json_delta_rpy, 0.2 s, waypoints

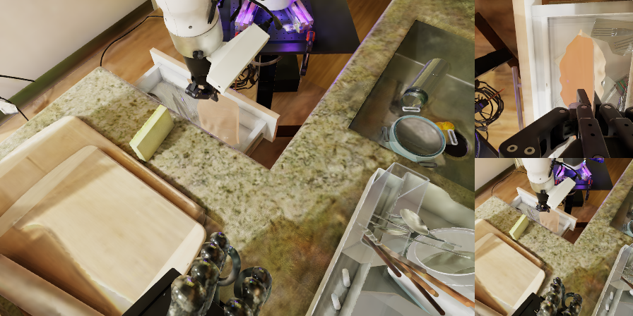R 519 -187 51, -11 8 -99, 78 -61 -13, 7. Camera 940 -134 537, -46 0 -89, 1 100 -1

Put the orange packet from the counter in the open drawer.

{"arm": {"position": {"x": -3.2, "y": 2.2, "z": 0.9}, "rotation": {"roll": 0.2, "pitch": -0.4, "yaw": 0.9}, "grip": 0.07}}
